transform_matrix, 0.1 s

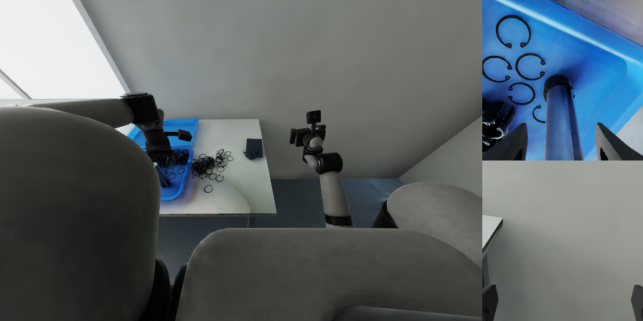R 592 -210 149, 99 -1 -11, 1 -99 16, 89. L 415 346 121, -10 7 -99, -87 -50 5, 45. Base. Camera 64 59 478, 71 1 -71, 0 -100 -1
right matrix: 0.114 0.011 0.993 0.592 0.157 -0.988 -0.007 -0.210 0.981 0.156 -0.114 0.149; gripper: 0.089
left matrix: 0.488 -0.867 -0.098 0.415 -0.866 -0.495 0.070 0.346 -0.109 0.051 -0.993 0.121; gripper: 0.045
base: 0.000 0.000 0.000

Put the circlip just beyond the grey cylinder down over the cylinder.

right matrix: 0.116 0.012 0.993 0.592 0.157 -0.988 -0.006 -0.210 0.981 0.157 -0.117 0.149
left matrix: 0.583 -0.806 -0.103 0.424 -0.798 -0.592 0.111 0.346 -0.151 0.018 -0.988 0.106; gripper: 0.046
